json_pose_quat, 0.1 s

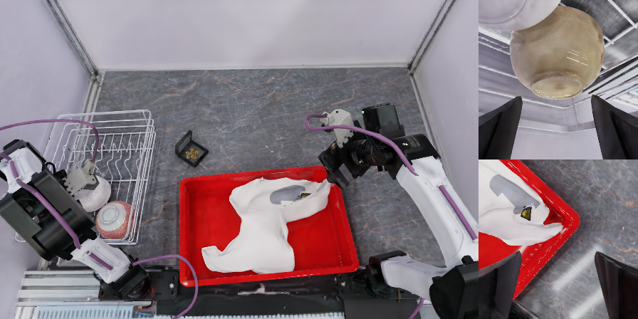R 257 -213 177, 42 40 -81, 72 -70 3, 85. L 173 547 85, -10 7 -99, -82 -57 4, 75. Camera -152 15 957, 48 3 -87, 0 -100 -3
{"right": {"position": [0.257, -0.213, 0.177], "rotation": [0.104, -0.875, -0.375, -0.287], "gripper": 0.085}, "left": {"position": [0.173, 0.547, 0.085], "rotation": [0.007, -0.885, 0.462, 0.059], "gripper": 0.075}}

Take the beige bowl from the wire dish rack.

{"left": {"position": [0.174, 0.544, 0.074], "rotation": [0.005, -0.885, 0.462, 0.048]}}
